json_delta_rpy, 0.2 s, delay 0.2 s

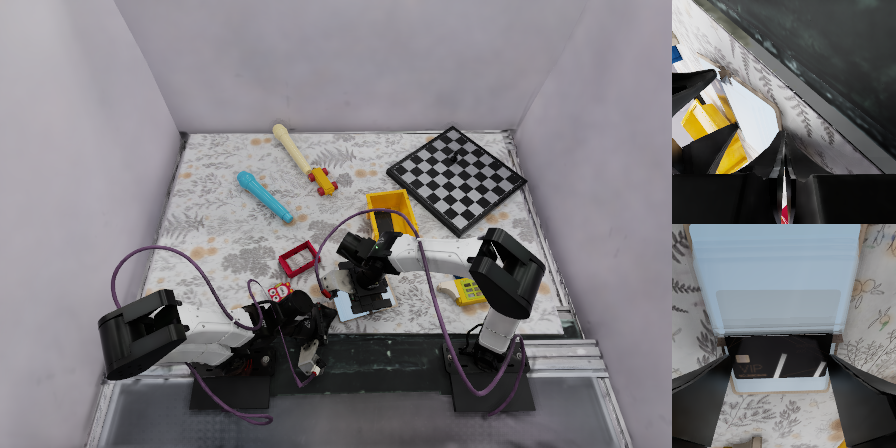R 168 -34 23, -4 23 -97, 96 26 2, 85. L 111 63 11, 11 -73 -67, -9 66 -74, 0. Camera -195 54 953, 53 0 -85, -1 -100 -1

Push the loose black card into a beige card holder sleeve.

{"right": {"position": {"x": 0.2, "y": 0.3, "z": -0.6}, "grip": 0.87}}
